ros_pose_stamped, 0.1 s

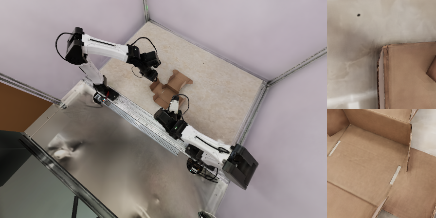R 132 -87 121, 68 37 -64, 42 -91 -8, 0. L 243 141 96, 22 -21 -95, -7 -98 20, 47. Camera -81 -171 819, 24 17 -96, 57 -82 0
right_pose: {position: {x: 0.1316, y: -0.0871, z: 0.1212}, orientation: {x: -0.887, y: -0.177, z: -0.407, w: 0.125}}
right_gripper: {position: 0.0000}
left_pose: {position: {x: 0.2434, y: 0.1409, z: 0.0957}, orientation: {x: 0.988, y: -0.023, z: 0.114, w: 0.105}}
left_gripper: {position: 0.0473}

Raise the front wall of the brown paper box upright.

right_pose: {position: {x: 0.1247, y: -0.0782, z: 0.1171}, orientation: {x: -0.875, y: -0.169, z: -0.434, w: 0.133}}
left_pose: {position: {x: 0.2422, y: 0.1403, z: 0.1001}, orientation: {x: 0.986, y: -0.025, z: 0.119, w: 0.110}}
left_gripper: {position: 0.0475}
